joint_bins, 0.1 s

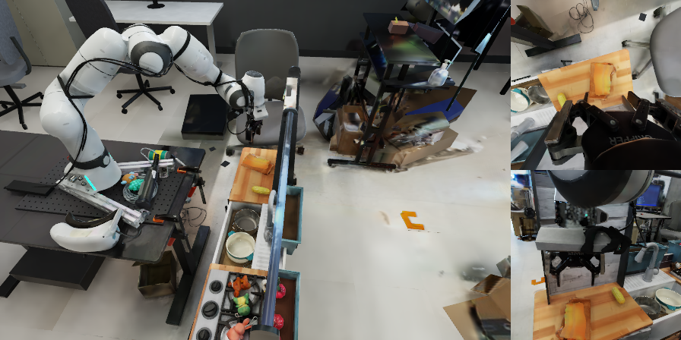R joints 33 50 4 -90 -5 141 52, 551 417 167, 0 1 -100, 22 98 1, 88. Camera 758 -649 1014, -13 70 -70, 98 18 0

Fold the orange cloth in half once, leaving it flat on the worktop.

done
